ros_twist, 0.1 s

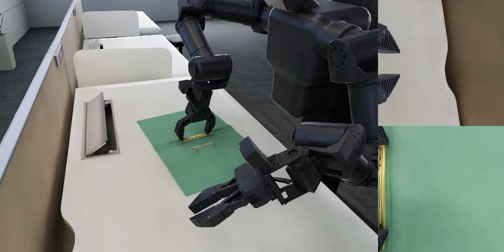R 329 -124 -2, 4 -25 -97, -99 -14 0, 108. L 487 353 124, 80 -19 -56, -25 -97 -3, 31. Camera 639 757 609, -27 -82 -51, -95 31 0

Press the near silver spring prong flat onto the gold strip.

right_twist: {linear: {x: 0.000, y: -0.007, z: 0.004}, angular: {x: 0.08, y: 0.02, z: -0.01}}
right_gripper: {position: 0.108}
left_twist: {linear: {x: 0.000, y: 0.000, z: 0.000}, angular: {x: 0.00, y: 0.00, z: 0.00}}
left_gripper: {position: 0.030}
